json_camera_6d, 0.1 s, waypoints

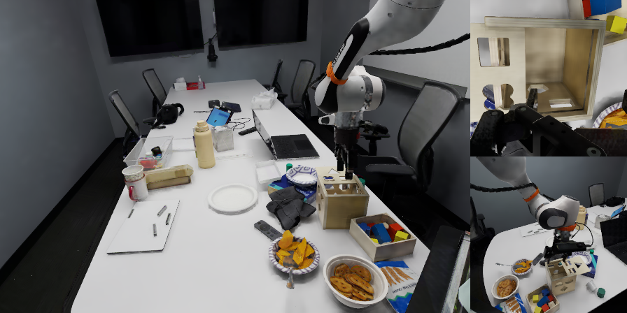R 367 64 885, 5 97 24, -9 25 -96, 88. Camera 656, -8 -90 -43
{"arm": {"position": [0.367, 0.064, 0.885], "rotation": [0.995, -0.024, -0.101, -0.092, 0.248, -0.964], "gripper": 0.088}}

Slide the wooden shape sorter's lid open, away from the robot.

{"arm": {"position": [0.367, 0.038, 0.857], "rotation": [0.991, -0.029, -0.134, -0.124, 0.231, -0.965], "gripper": 0.088}}
